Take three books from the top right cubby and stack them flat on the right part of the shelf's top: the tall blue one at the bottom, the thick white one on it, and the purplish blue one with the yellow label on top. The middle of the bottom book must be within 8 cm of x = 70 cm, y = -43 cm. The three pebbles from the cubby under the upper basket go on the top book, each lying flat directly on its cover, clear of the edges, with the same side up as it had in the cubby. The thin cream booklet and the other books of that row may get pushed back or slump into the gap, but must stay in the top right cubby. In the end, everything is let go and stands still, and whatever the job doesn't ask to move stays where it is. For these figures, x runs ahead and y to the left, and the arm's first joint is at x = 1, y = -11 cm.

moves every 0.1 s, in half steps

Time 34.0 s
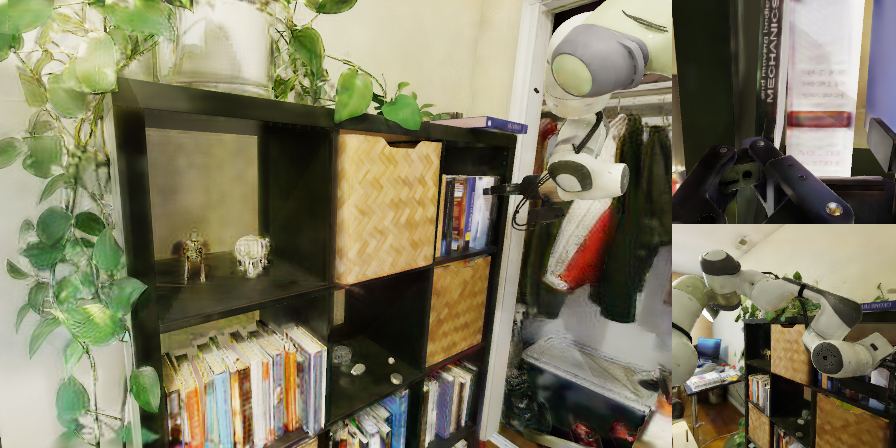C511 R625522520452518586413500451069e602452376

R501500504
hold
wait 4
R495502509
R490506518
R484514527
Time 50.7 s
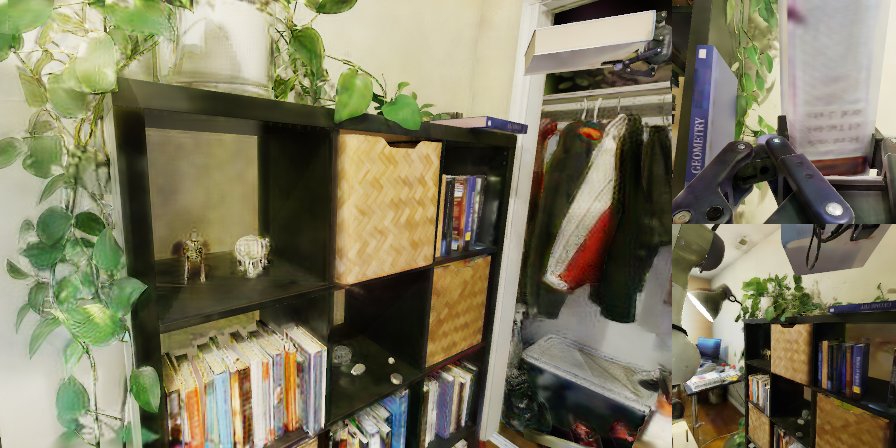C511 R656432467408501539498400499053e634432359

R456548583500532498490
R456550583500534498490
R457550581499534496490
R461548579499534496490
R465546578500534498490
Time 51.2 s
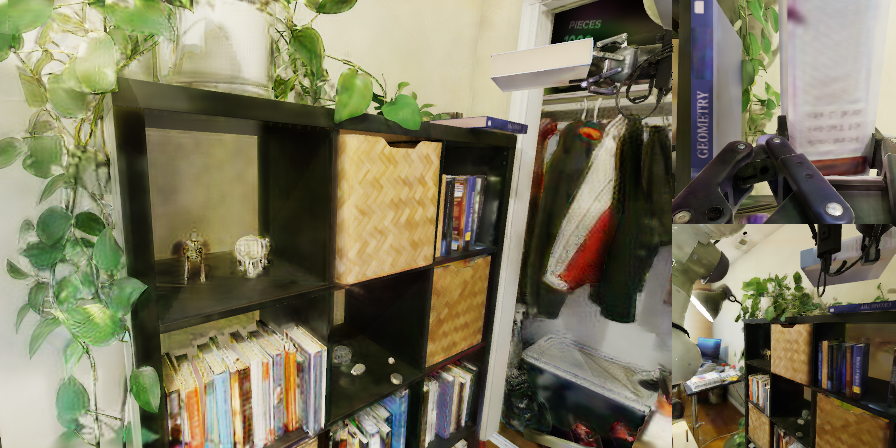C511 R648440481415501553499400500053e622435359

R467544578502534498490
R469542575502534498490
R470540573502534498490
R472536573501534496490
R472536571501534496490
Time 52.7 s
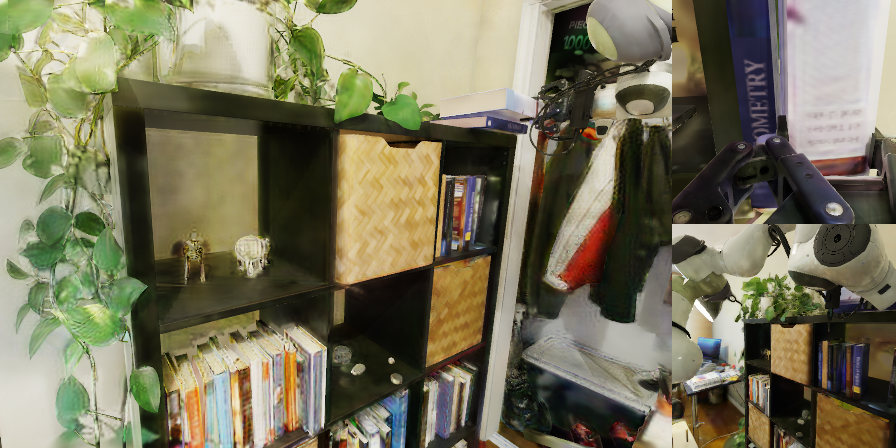C511 R634460504436500577505400504053e604444359

R513508504508504489490
R513512504508504489490
R513518504506504489490
R513522504506504487490
R513520504506504487490
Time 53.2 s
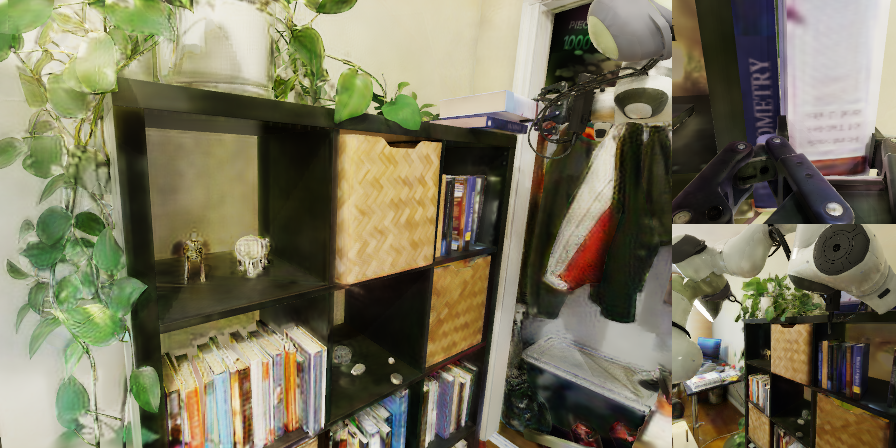C511 R634461504436498577506400502053e605444359

R512518502504504487490
R512516502504502487490
R510514502504502487490
R510514502504502485490
R510514502504502485490
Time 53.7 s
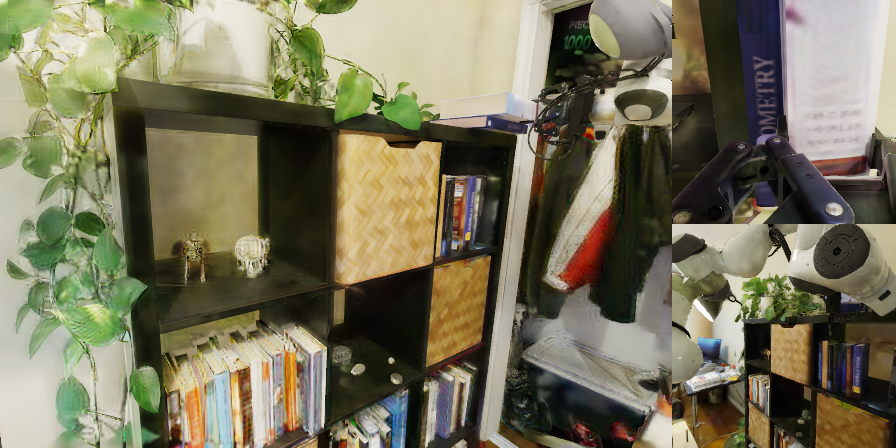C511 R635462505436497577505400501053e605443359

R510512502502502488490
R509510503501502490490
R508528501496504486521
R508544499492504485521
R508544499492504485521
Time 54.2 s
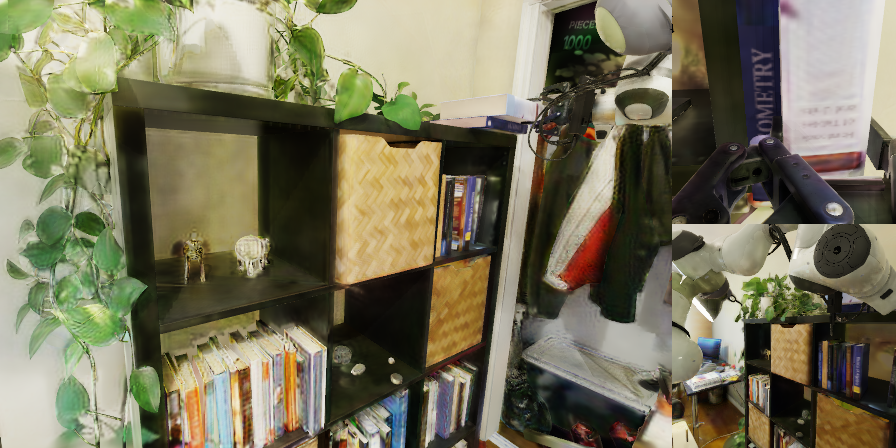C511 R637460505438496578504400499069e607442358

R501550496492502485514
R493558495490500485500
R489562494490498485500
R504562471490498485500
R519560451490498485500
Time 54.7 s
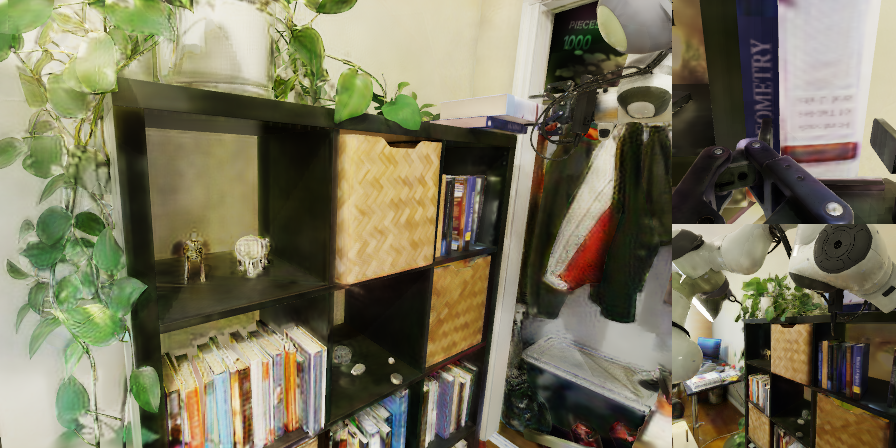C511 R638462505438498578502400500074e607442358

R535552426490500489500
R543544407493498493500
R528542417493498493500
R495542428495498493480
R463540441495498493480
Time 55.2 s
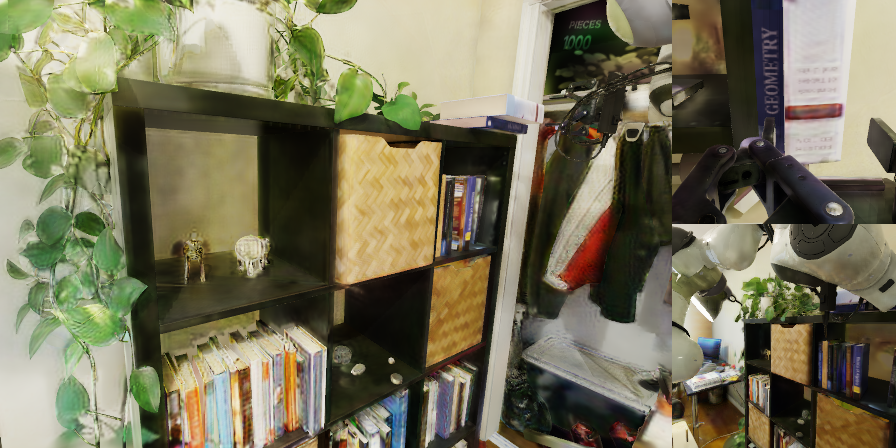C511 R646462495439499579503400500064e607441354

R441540444493498491467
R435536443493498491477
R441532446493502493472
R450528449495504495482
R457528470495504495486e442540464
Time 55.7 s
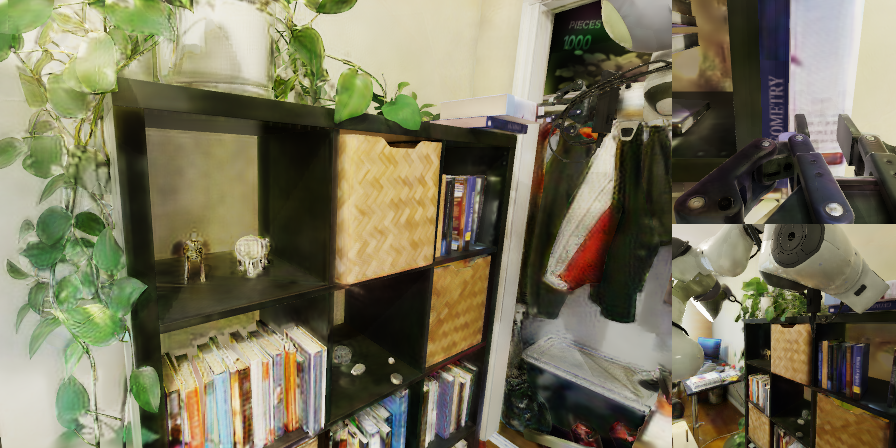C511 R637463489437500578500400501024e601444348

R462530489493504495494e456532478
R454528515493502495500
R448528530493502497500
R446528534493500497500
R451528538493500497500
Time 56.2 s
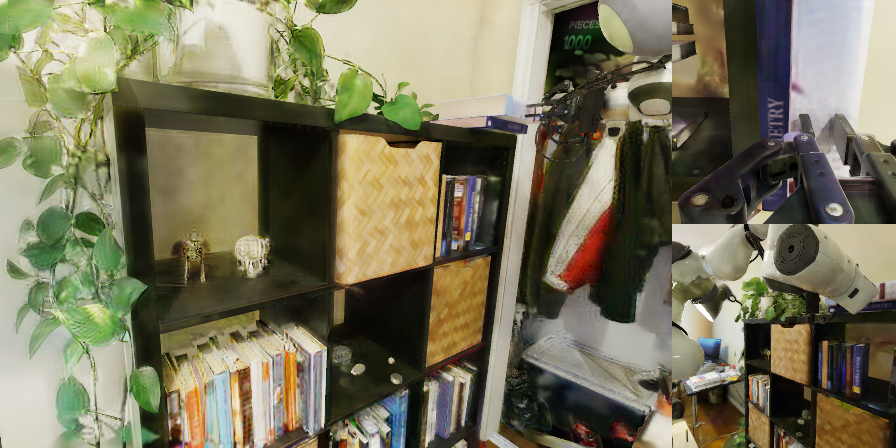C511 R631463491438501578500400500022e598446346

R451528538493500497500
R451530540493500497500
R459530534493498497500
R462532532491498497500
R466532529491498497500
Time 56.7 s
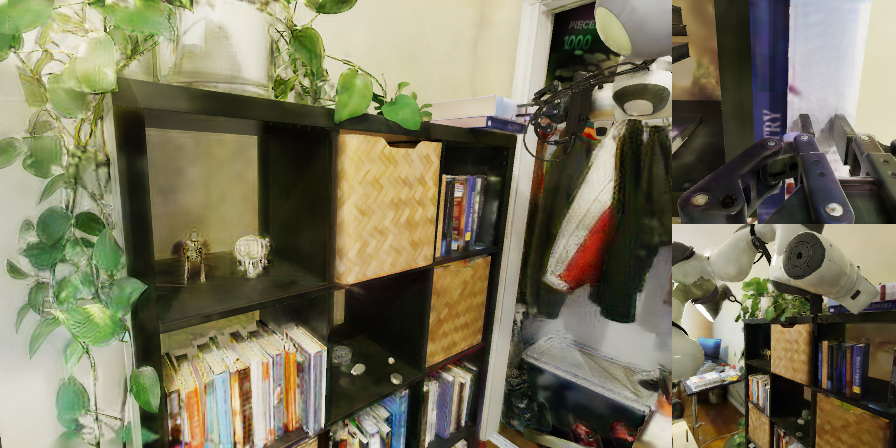C511 R627463496438500578500400500022e598446347

R466532529491500497500
R466534529493500497500
R466534529493500495500
R466534527493498495500
R469534523493498495500
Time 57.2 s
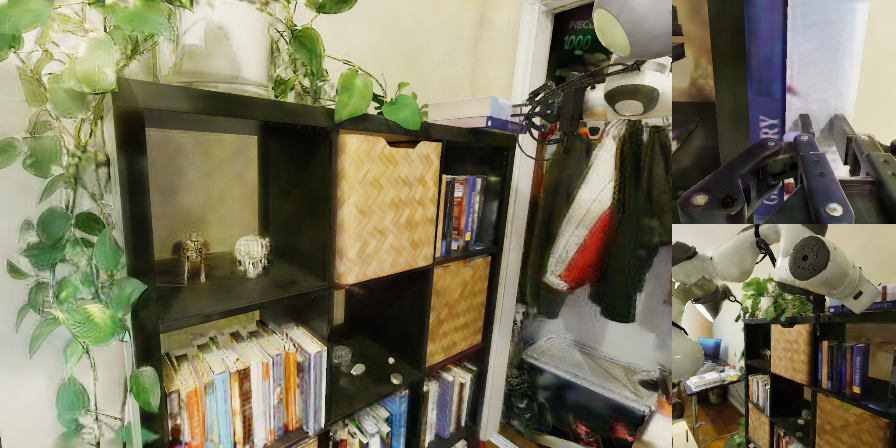C511 R624462498438500578499400500022e598446348

R472536518493498497500
R474536516491500497500
R476538514491500497500
R478538513491500495500
R477538511493500495500
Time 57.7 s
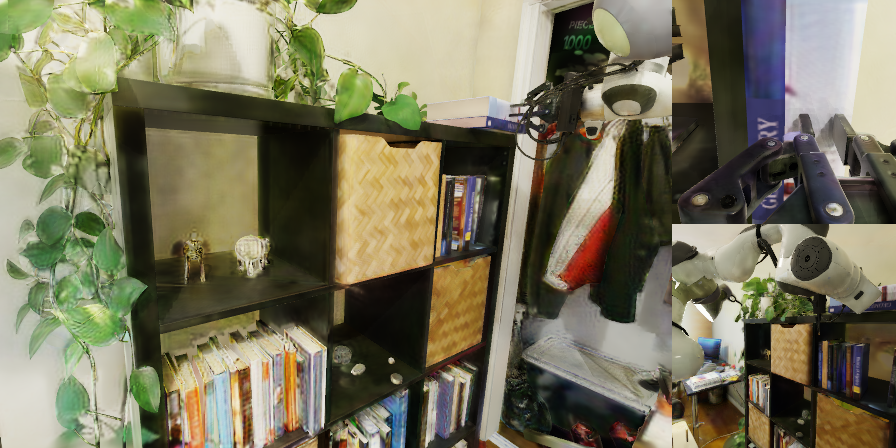C511 R624462499437500578500400500022e599446349

R477538511493500495500
R477538511493500495500
R477538511493500495500
R497524494495500497500
R519510477498502500500
R533500465500502500500
R541520447503500493500
R534548432502496488500
R513592439506490473513
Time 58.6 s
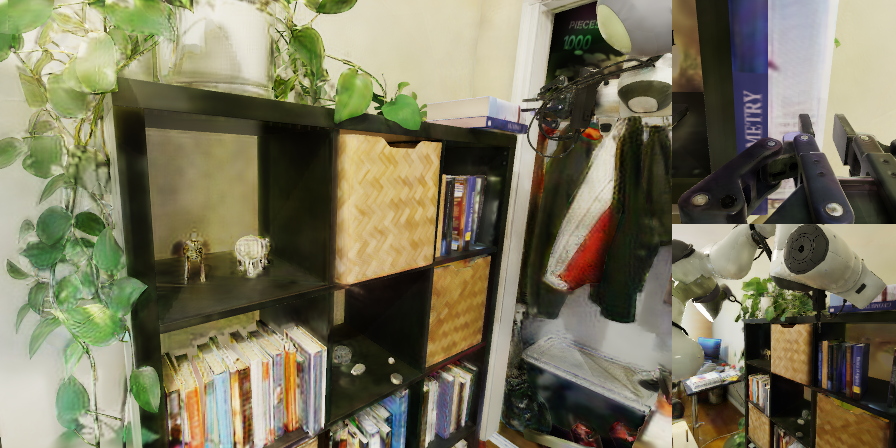C511 R631460495438497579499400496024e599445348

R495618452510486460513
R481632466513484452518
R480638477514482447509
R481640483514482447522e486516541
R484638484514482447514e488518542
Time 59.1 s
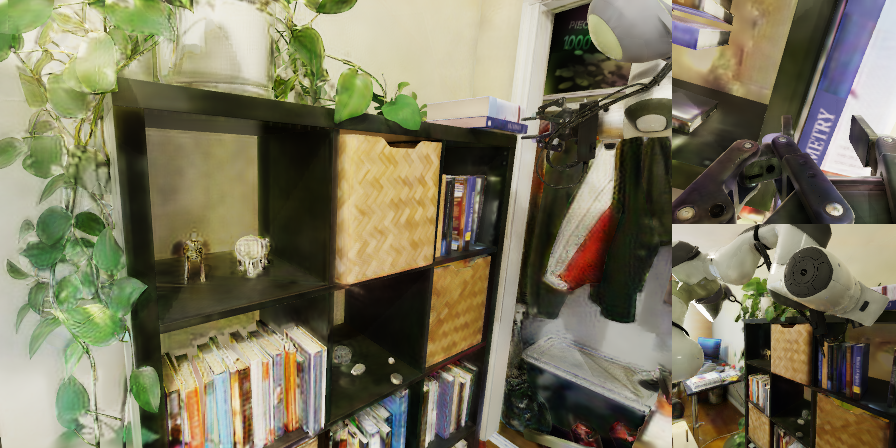C511 R629477492433506574474405484051e599446352

R484628488516484447511
R482620490519484449500
R479610497519486449500
R478604503519486449500
R477598509521488448500
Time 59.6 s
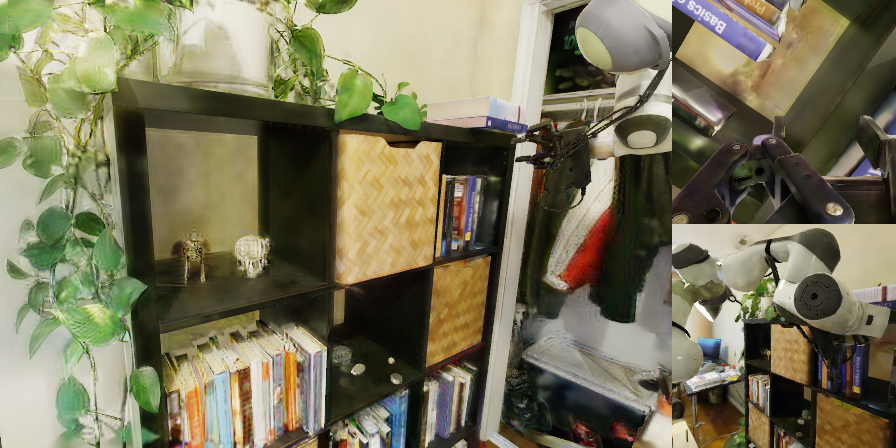C511 R625492494430515570449421466057e598448357

R480592515523490448500
R481590519522490446500
R483590523522492446500
R485592524522494446500e448562532
R490594526522496446500e446566530
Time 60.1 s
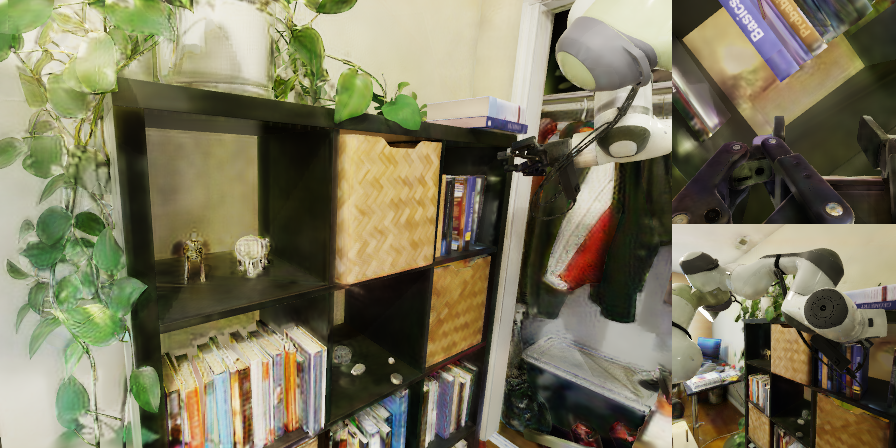C511 R619500498430520569435442451057e594452361

R492596527522496446500
R494596527524496444500
R496598529524498444500
R500598526522498446500
R505588519514500457500
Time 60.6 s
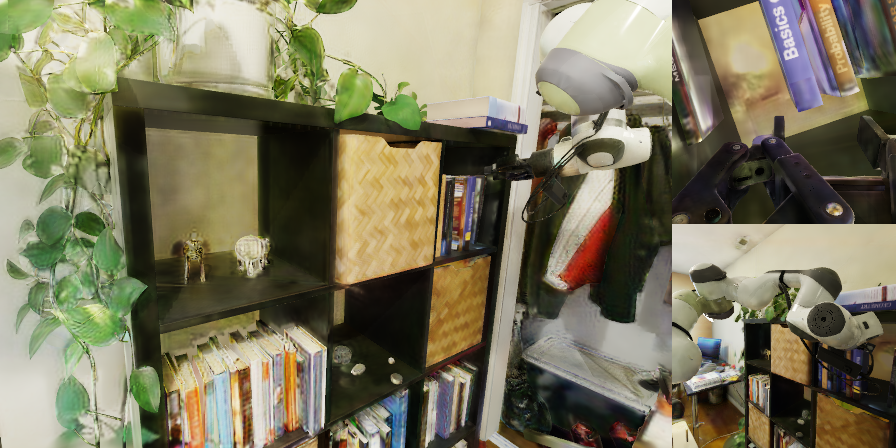C511 R614509503433525570426470440057e589459363

R511582517510500460500
R516576516509502464500
R518572513509502466500
R518572511508502471500
R522566509504502475500
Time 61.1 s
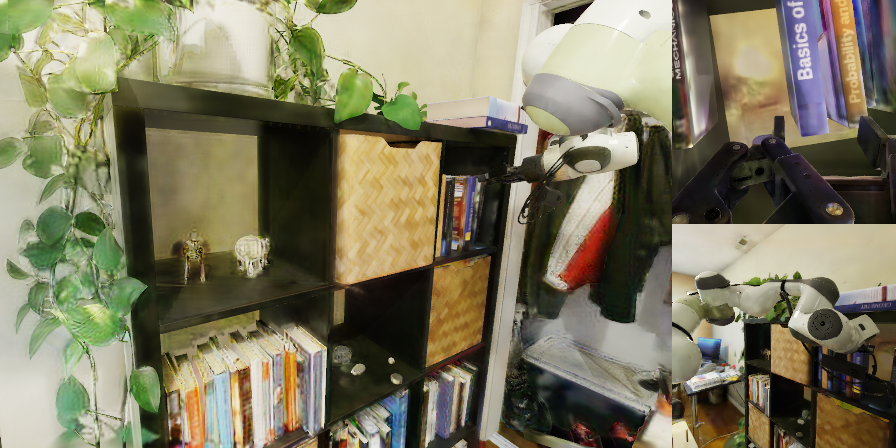C511 R611513505436528571424486437057e585465364

R522566509502502475500
R524564509502504475500
R524566509504504475500
R523564507505504477500
R525562504501504482500
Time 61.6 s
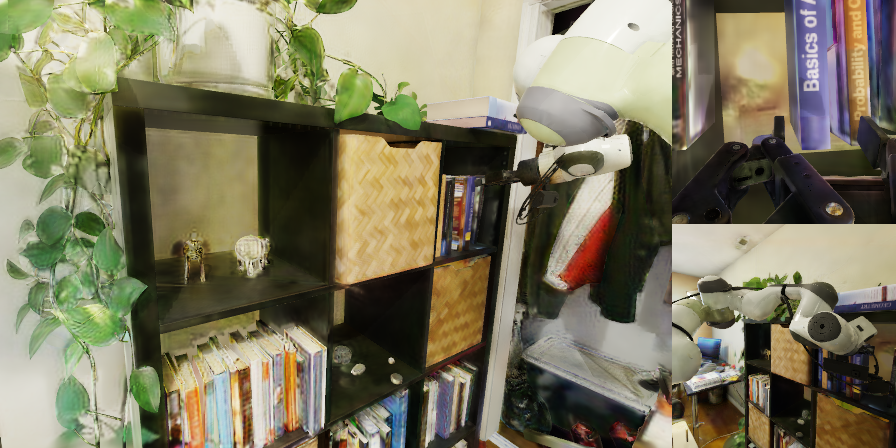C511 R610516507437530572424496435057e583468365

R527558502498504484500
R529552502496504486500
R531550502496504488500
R530550500496504488500
R530550500496504488500
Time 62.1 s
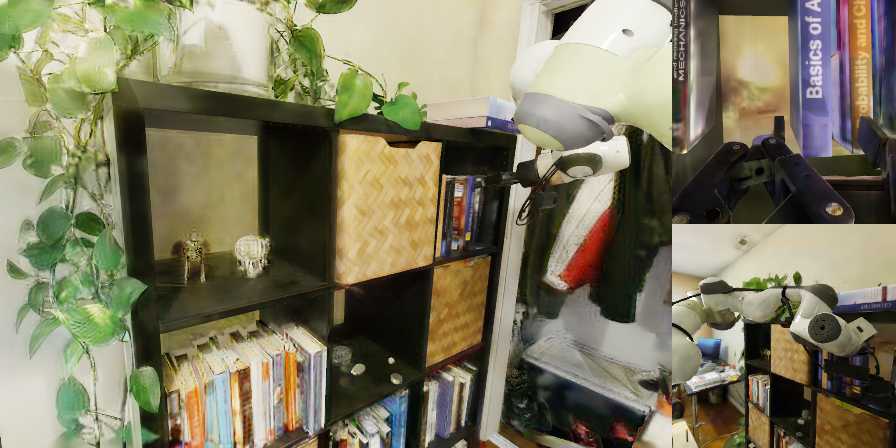C511 R611518507438531572424498435057e582470366

R526546498497504490500
R520532497497504492500
R509516495
R501504494
R497496494
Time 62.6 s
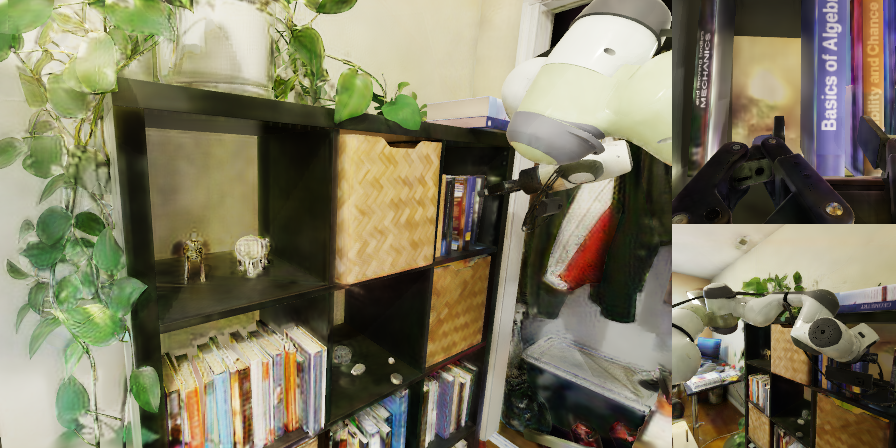C511 R614524508441535573422501437057e580474368

R495494495
R495494495
R495494495
R497492496
R499492496
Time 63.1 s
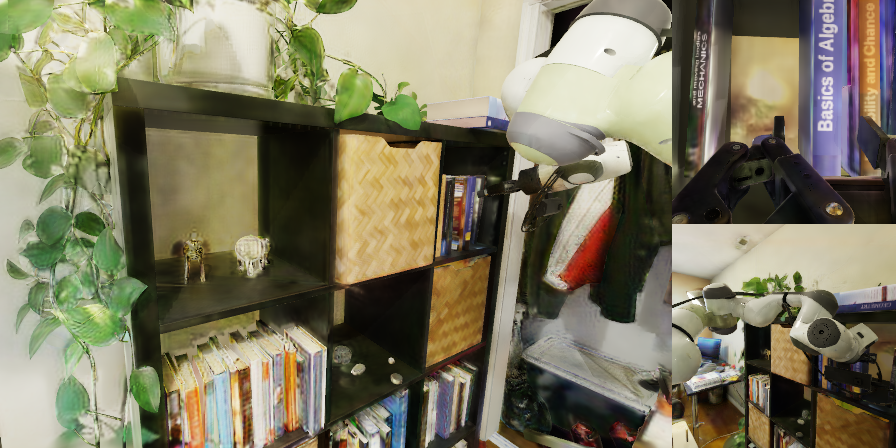C511 R614523507441535573422501437057e580474367

R500492498
R500496500
hold
hold
hold
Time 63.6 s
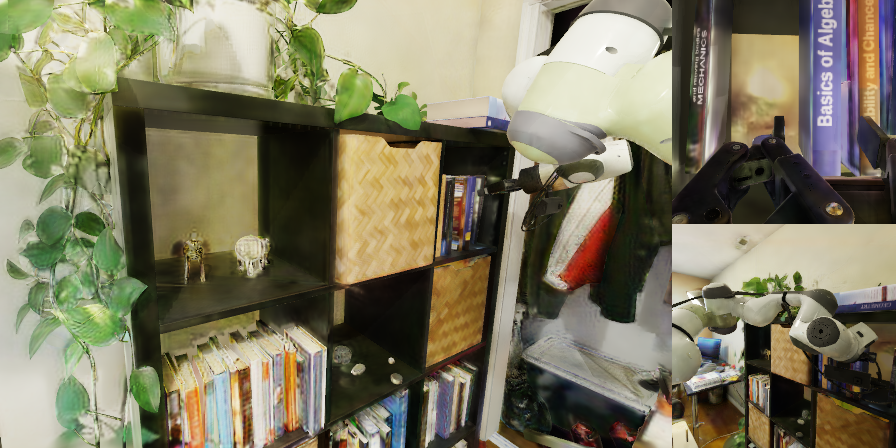C511 R614523507441535573422500437057e580474367

hold
hold
hold
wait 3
R492506511
R481508525
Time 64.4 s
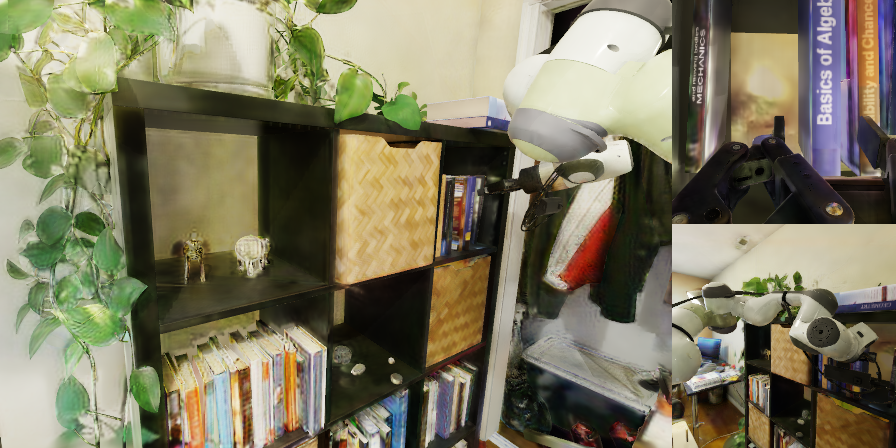C511 R613523507441534573422499437057e580473367

R473508538
R469506547
R475502546
R478502544
R484502539
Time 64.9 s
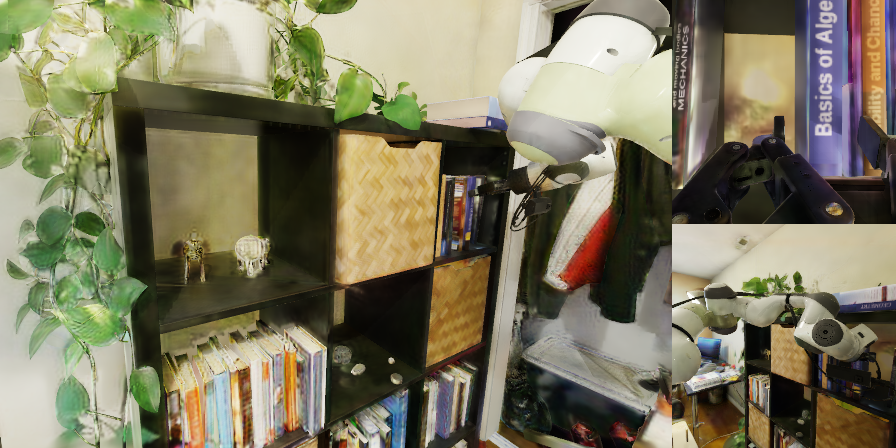C511 R608524512440535572423500436057e580474368

R485502535
R484502531
R482502527500502502484
R481502525500502502484
R481500525500502502488
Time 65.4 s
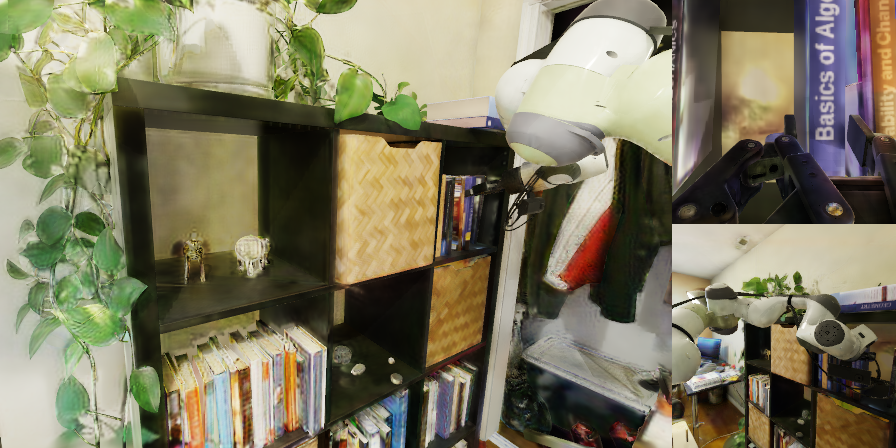C511 R605524514440535572423499436042e580474369

R485500522
R491500520
R494502517
R498502514
R500502514
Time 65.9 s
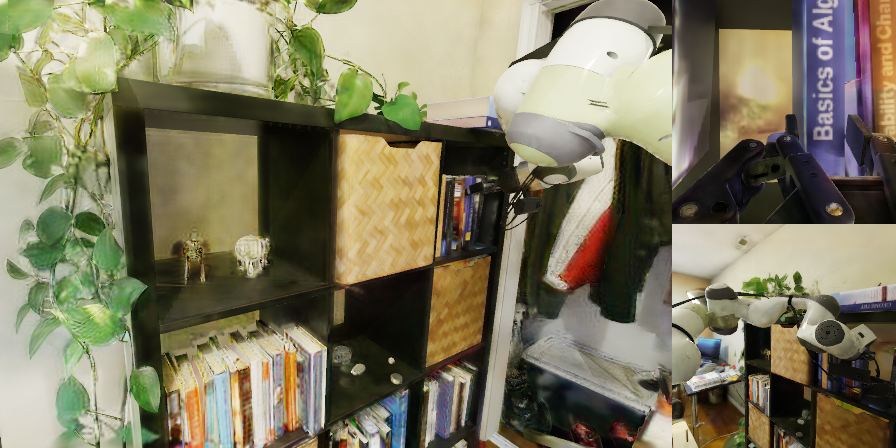C511 R604524515440534572423499437041e580475369

R500504512
R501504510
R501504506
R501504504
hold
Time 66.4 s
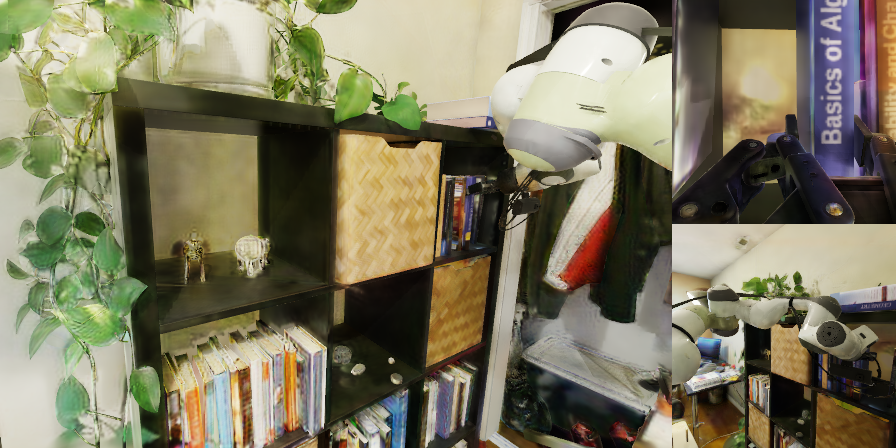C511 R604524517441534573422499437041e580476370

hold
hold
hold
R502496498
R502496498
R502496498
R500496498
R500496498
R500496498
R500496498
R500496498
R500496498
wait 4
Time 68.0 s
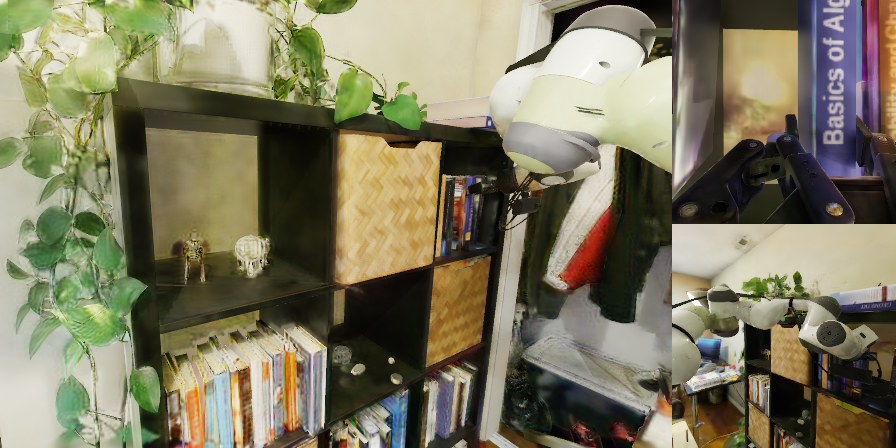C511 R604524517441535573422500437041e580477370

R497500496500498500460
R499500496500498500460
R499500496500498500463
R499500496500498500473
R499500496500498500475
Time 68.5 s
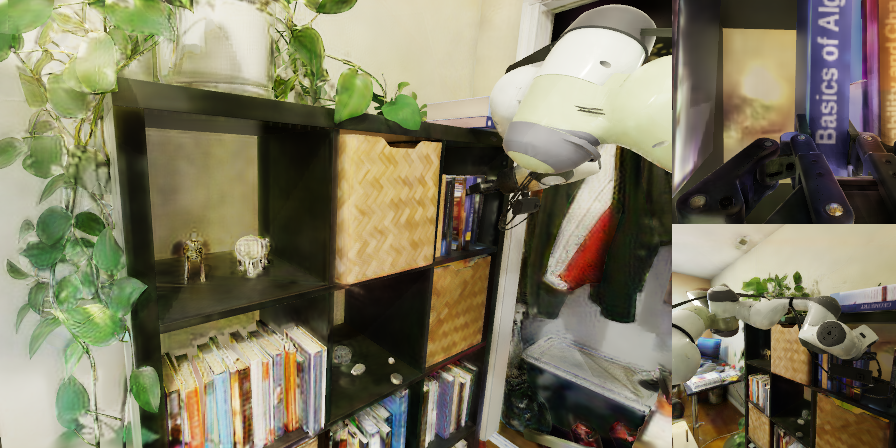C511 R604524517441535573422499437025e580476369

R499500496500498500475
R508484487495502497475
R517466475491504491490
R532446457482506485490
R542426445475510480490
R547420438468510476490
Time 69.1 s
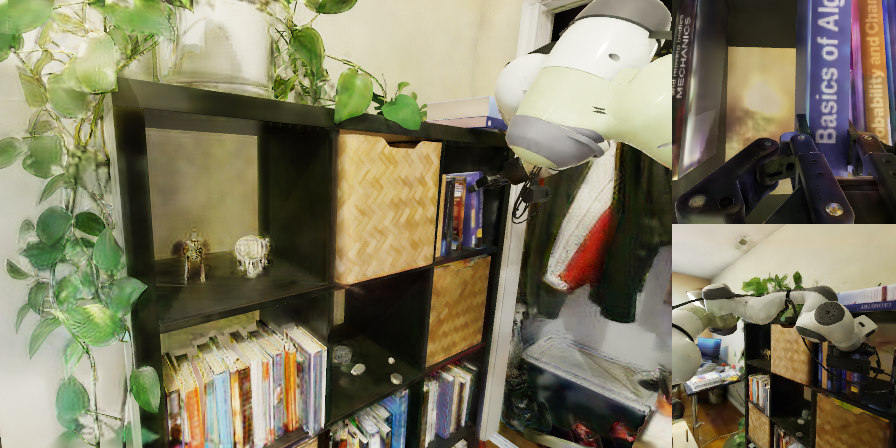C511 R608520511446548569421500438025e579474366

R545422439466510473490
R540432443464508473490
R535442448463506471490e502488488
R530446459463504471490e505494503
R527448466463504469490
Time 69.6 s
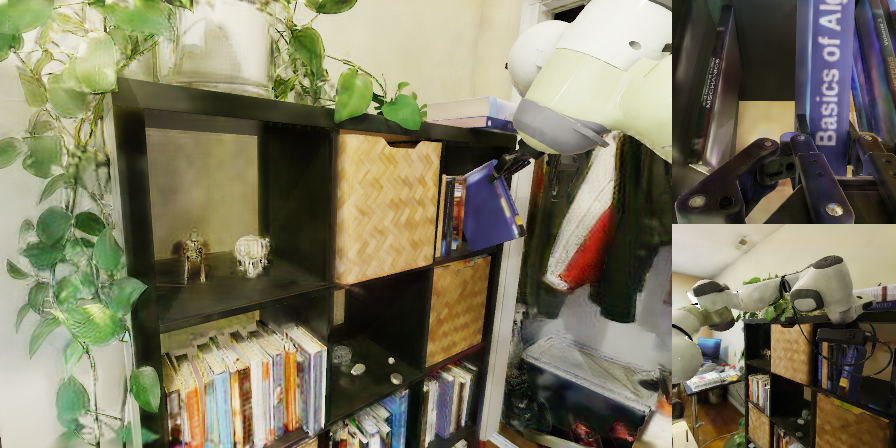C511 R617513498458573554420499440025e580470361

R529448463463502469490
R537446460463502467490
R548448454467504470490
R555448449472504476490
R553450448477504479490
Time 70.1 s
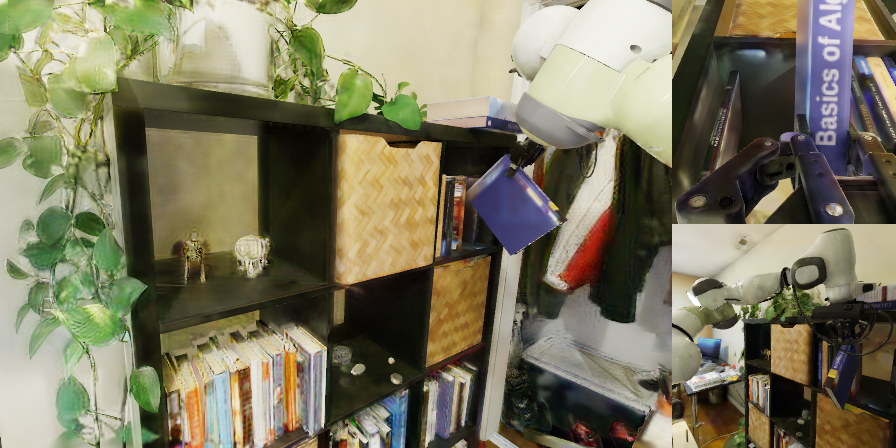C511 R625508486471589534420497440025e582468363

R557438445477506493490
R556426443475506506490
R559408447473508522490
R560394453473508534490
R560384457474508544490
